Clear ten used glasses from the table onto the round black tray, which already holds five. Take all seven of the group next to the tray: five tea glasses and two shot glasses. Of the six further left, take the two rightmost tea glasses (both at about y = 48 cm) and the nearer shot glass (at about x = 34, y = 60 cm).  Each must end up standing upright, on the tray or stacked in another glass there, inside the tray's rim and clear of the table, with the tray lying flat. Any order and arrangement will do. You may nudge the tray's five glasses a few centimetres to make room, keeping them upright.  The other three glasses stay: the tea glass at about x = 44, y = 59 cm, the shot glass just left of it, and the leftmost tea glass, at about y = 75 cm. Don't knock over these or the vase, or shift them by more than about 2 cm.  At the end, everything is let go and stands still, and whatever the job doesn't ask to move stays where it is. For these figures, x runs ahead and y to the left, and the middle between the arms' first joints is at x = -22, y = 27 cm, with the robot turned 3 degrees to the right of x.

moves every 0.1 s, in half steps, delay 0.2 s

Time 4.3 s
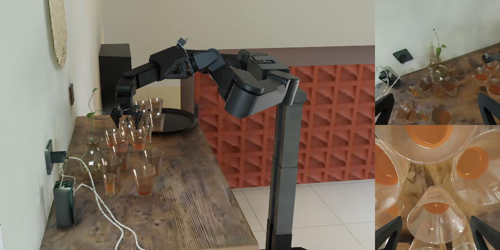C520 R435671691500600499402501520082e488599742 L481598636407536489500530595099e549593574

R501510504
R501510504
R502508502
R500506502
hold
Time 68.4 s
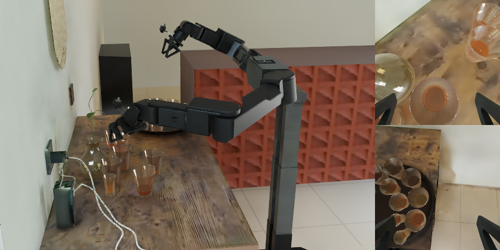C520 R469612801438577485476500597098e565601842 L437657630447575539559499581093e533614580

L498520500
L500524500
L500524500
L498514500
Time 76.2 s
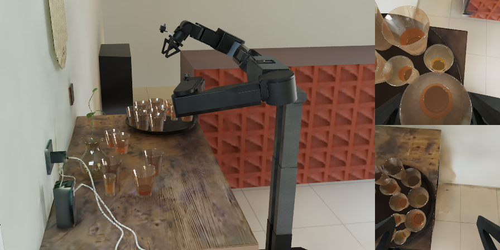C520 R469612801438577485476500597098e565601842 L498666763480576562595500531077e497621658

L495508495
L495502495
L495502495
L495502495
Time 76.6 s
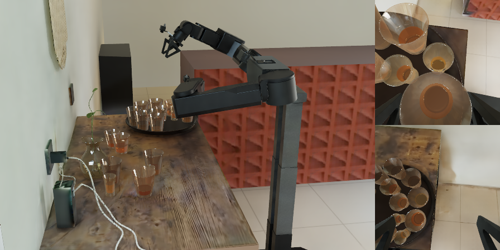C520 R469612801438577485476500597098e565601842 L498667763480576562595500531077e497622658

L496502497
L496502497
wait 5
L500500500500500500514
L500500500500500500506
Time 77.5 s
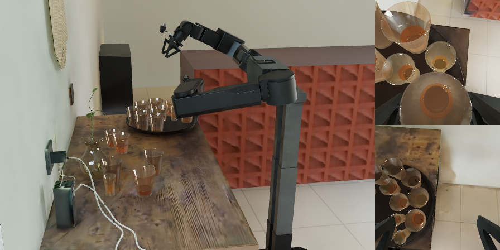C520 R469612801438577485476500597098e565601842 L497667763480576561595500531077e497622658

hold
hold
hold
hold
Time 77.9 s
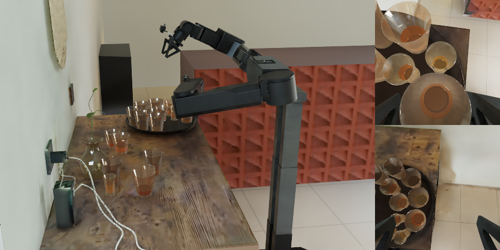C520 R469612801438577485476500597098e565601842 L497667763480576561595500531083e497622658

hold
L500482500
L500464500
L498446486502496498500
L496432472504492499500
L493440432501482496473
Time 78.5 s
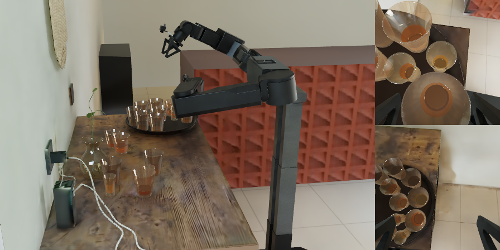C520 R469612801438577485476500597098e565601842 L496664762479577560594499534083e497620655

L496454404501474492473
L492464380501466490486
L495470370500462488500
L497476369500462488500
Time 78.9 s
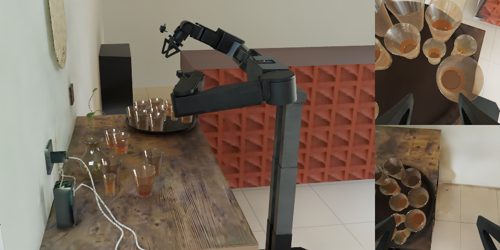C520 R469612801438577485476500597098e565601842 L491657743471579553583494555054e498617643

L495480370500460488500
L493482370500458488500
L491484370500460488500
L489484370499460490500
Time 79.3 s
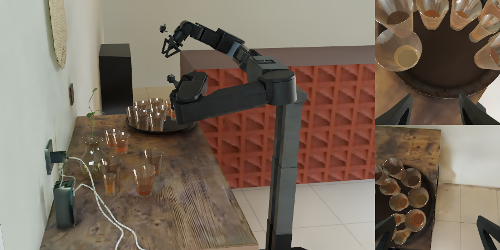C520 R469612801438577485476500597098e565601842 L486655714463584541559487580055e503616623

L485484369499456490500
L487484371498456488500
L483484369500456488500
L481484367501456490500
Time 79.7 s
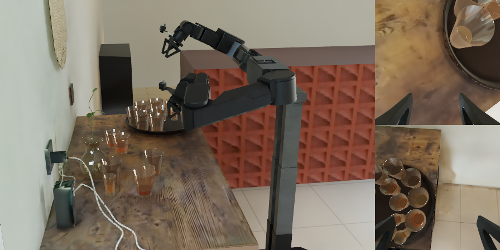C520 R469612801438577485476500597098e565601842 L482654686461588526527485595055e511615605

L478484366499454490500
L476484366498452488500
L470486363498450488500
L469490359498450486500
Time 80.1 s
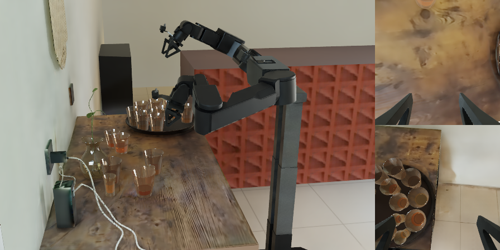C520 R469612801438577485476500597098e565601842 L479653659463592512494485599055e523611590

L471490357498448486500
L471492358496448486500
L472494360496448486500e539454477
L471500358498448486500e532456484
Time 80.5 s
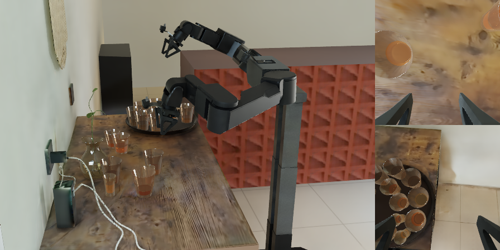C520 R469612801438577485476500597098e565601842 L474652631470595499460489591055e533605582

L468498351494448489500
L475512368496452488500
L479524388498458488500
L486532427501470492500
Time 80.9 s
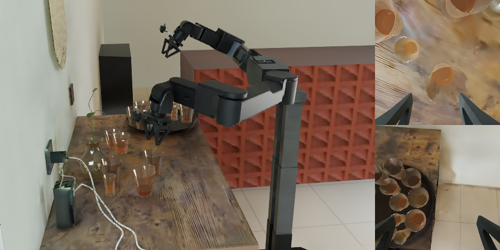C520 R469612801438577485476500597098e565601842 L469654604482598489431496572055e538600579

L489536449499478494500
L498536482501488496500e489510506
L498528496502492498500e489506506
L495508505
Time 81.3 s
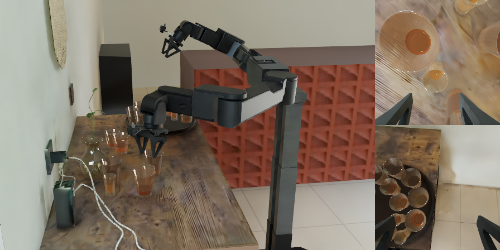C520 R469612801438577485476500597098e565601842 L467660593488598487420499559055e538601579

L493502509
L495502511
L497502510
L497502510
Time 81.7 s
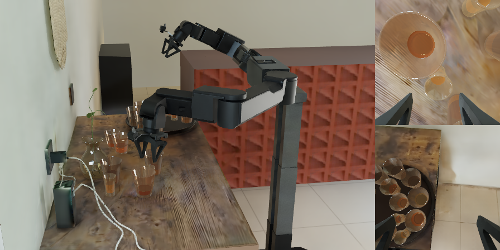C520 R469612801438577485476500597098e565601842 L468661592489598486418499558055e538601579

L495502511
L497502510
L497502508
L495500509
L497500506
L499500504
hold
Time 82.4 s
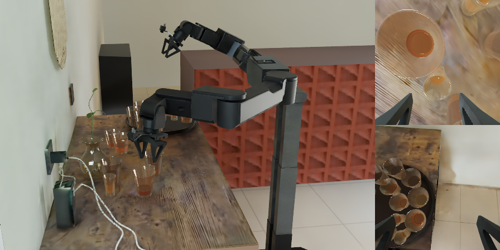C520 R469612801438577485476500597098e565601842 L467662593489598486419499558055e537602579

hold
L500514500
L500528500
L502534502
L500526502
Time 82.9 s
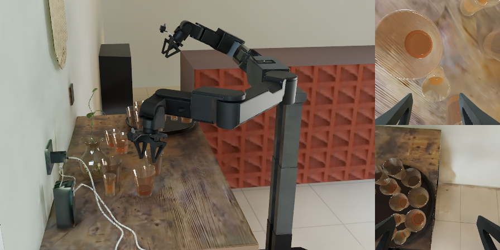C520 R469612801438577485476500597098e565601842 L467664593489598486419499559055e537603579

L498516502
L498514500
L498510500
L498510500
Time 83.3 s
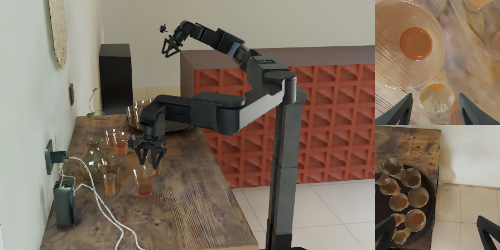C520 R469612801438577485476500597098e565601842 L467669593489598486419499559055e537607579

L498510500
L498514502
L498512502
L498504502
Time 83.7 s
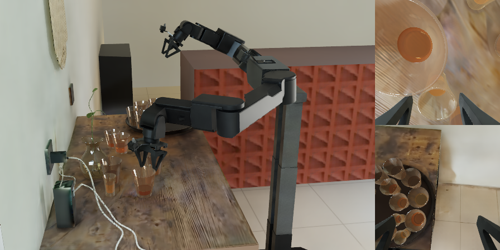C520 R469612801438577485476500597098e565601842 L467671593489598486419500559055e537609579

hold
L498498502
hold
hold
hold
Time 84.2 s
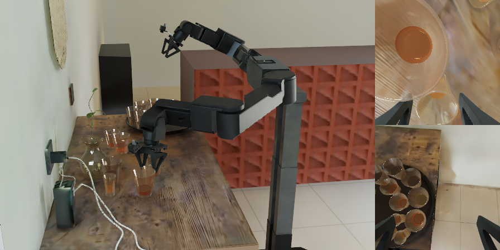C520 R469612801438577485476500597098e565601842 L467672593489598486419499559055e537610578

hold
L500500502500500500482
L500500500500500500482
L500500502500502500491
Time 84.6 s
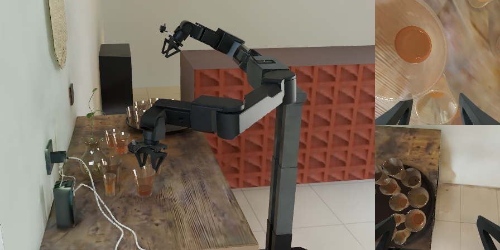C520 R469612801438577485476500597098e565601842 L467672593489598486419499558046e537610578

L500500500500500500493
L500500500500500500493
L500500500500500500493
L501478504500502500490
L503458506
L501418508498512500490
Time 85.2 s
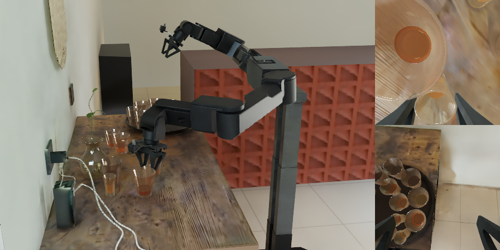C520 R469612801438577485476500597098e565601842 L467672593490599487419499559045e537607579

L500388514497522504490
L501368524495538507490
L507370541497550504490
L509406565494550503490
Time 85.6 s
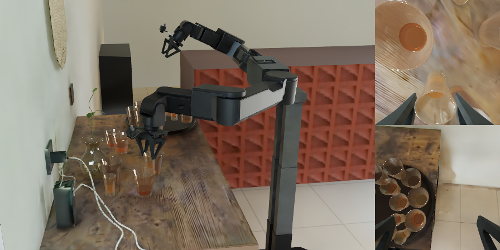C520 R469612801438577485476500597098e565601842 L467654599488599490430499571045e538596580

L506440590497548504490e501436524
L504478623498554500490e478454535
L502488639492560501490
L499486645496562502490
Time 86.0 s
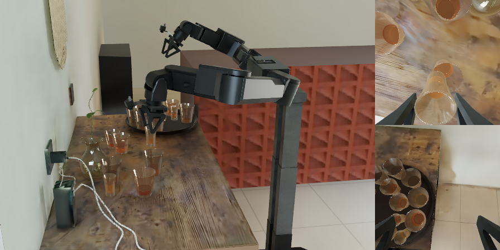C520 R469612801438577485476500597098e565601842 L468642616485599495458498591045e538583584

L501486647498560502490
L501490645498558502490
L501492647500560502490
L501496645500558500490e449476573
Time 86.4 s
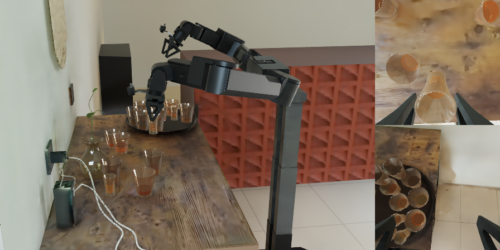C520 R469612801438577485476500597098e565601842 L467639644482598500500500600045e529579594

L500498641500556500490e450476579
L494492636496556502490
L487486629499552504490
L485486631501552504490
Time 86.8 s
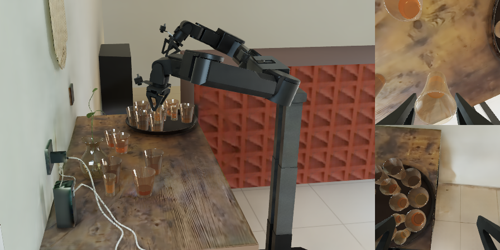C520 R469612801438577485476500597098e565601842 L469640675486599508543499590045e518577609

L488488637501552504490
L488494637500552502490e462494608
L486494637500552502490e469494615
L481496632500548502490
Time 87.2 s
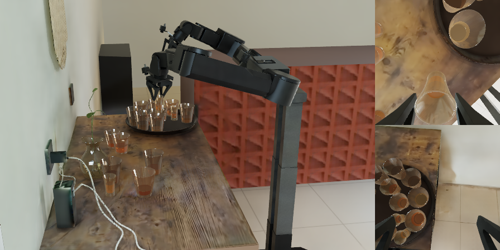C520 R469612801438577485476500597098e565601842 L469638704489598514577499564045e510576629

L477502630500546502490
L477514614500540502490
L477518606502534502490e490522612
L480524563502520502490e498514577
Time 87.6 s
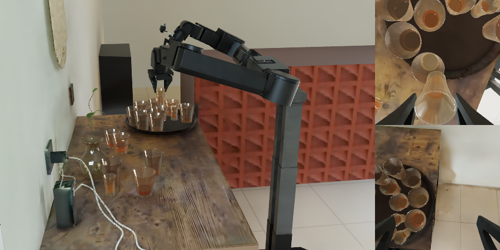C520 R469612801438577485476500597098e565601842 L469640731496598517596499529045e505578651

Re500500500 L476518517e496516529
Re500500500 L482506488e491522491
L483516496500500500490
L486518500502504502490
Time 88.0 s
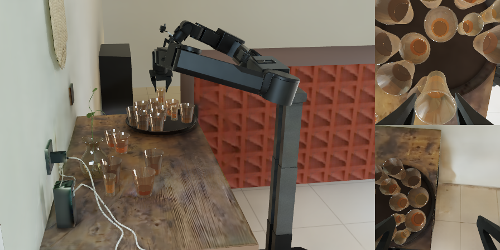C520 R469612801438577485476500597098e565601842 L468644741497599517598500518045e503583663

L483522494
L491512495
L493506493
L493502493
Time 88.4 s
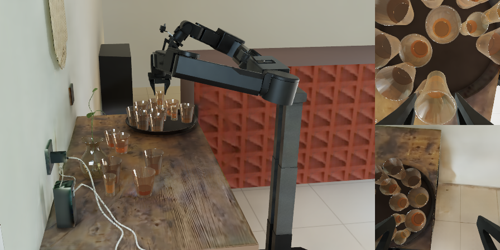C520 R469612801438577485476500597098e565601842 L467647741498598519599499517045e502586663

L493502493e504490503
L493502493e504490503
L493500493
L494492499
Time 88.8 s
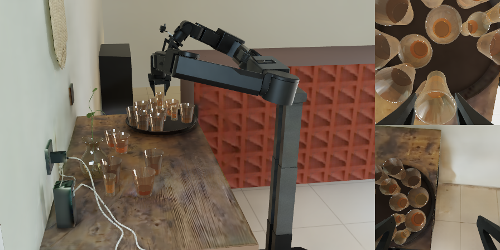C520 R469612801438577485476500597098e565601842 L467649741498598518599499517045e502586663

L496492499
L496494501
hold
hold
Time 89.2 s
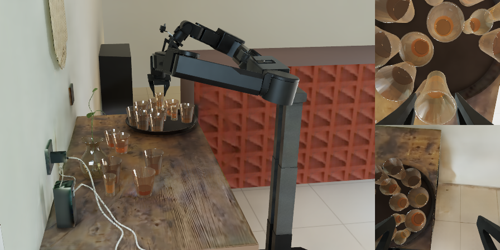C520 R469612801438577485476500597098e565601842 L466648741497598518599500517045e502586663

hold
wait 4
L500524500
L500546500
L504570498
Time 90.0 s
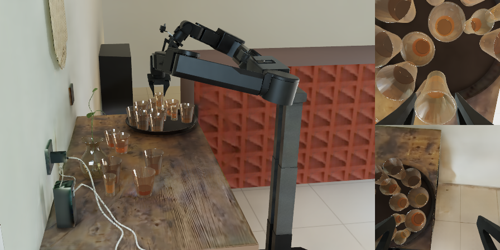C520 R469612801438577485476500597098e565601842 L466648741496598518598500517045e502587663

L510580499
L512562498499504494490
L512546502
L506542503
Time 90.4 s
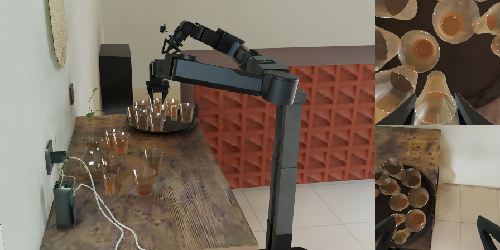C520 R469612801438577485476500597098e565601842 L465659740497598518598500518045e501591664

L508542501
L508540499
L508530501
L506526501
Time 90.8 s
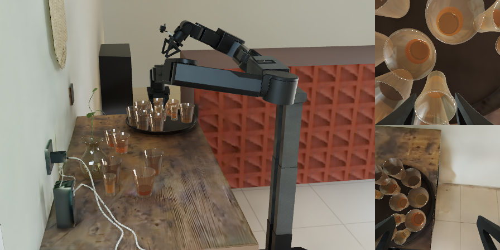C520 R469612801438577485476500597098e565601842 L465665740497598518599500517045e500594664

L506526501
L506528501
L504522501e495526495
L504522501e493528495
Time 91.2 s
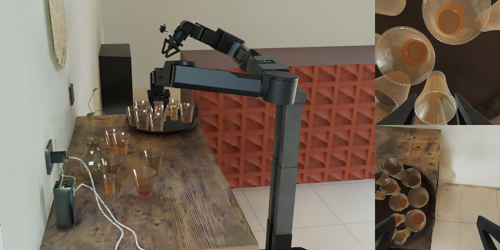C520 R469612801438577485476500597098e565601842 L466668740497598518599500516045e499597665

L507522505
L502512502
L502506500
L500504500
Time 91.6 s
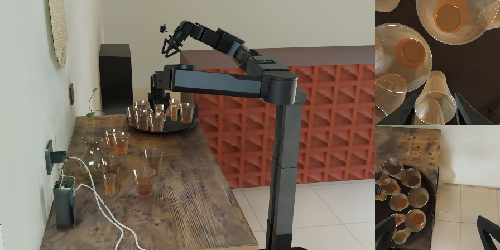C520 R469612801438577485476500597098e565601842 L466671740497598517599500516045e499599665

L500504500
L500504500
L502504500
L502504500
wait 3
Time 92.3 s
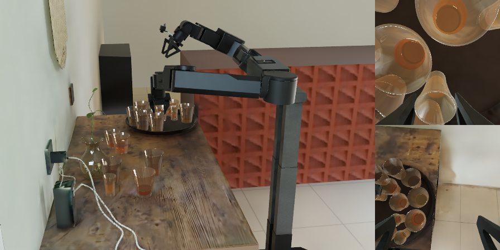C520 R469612801438577485476500597098e565601842 L466672740497598518599500516045e499600665

hold
L502500500500500500514
L500500500500500500505
hold
hold
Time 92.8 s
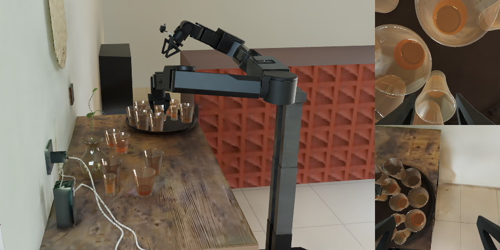C520 R469612801438577485476500597098e565601842 L466671741497598518599500516053e499600665

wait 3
L500484500
L500468500
L499446492
L498432486
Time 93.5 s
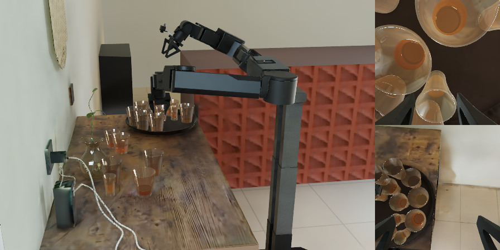C520 R469612801438577485476500597098e565601842 L466671741498598518599499516049e499599664

L497428446502498504540
L496436410504496503540
L499452371504496501530
L502462361506498501510
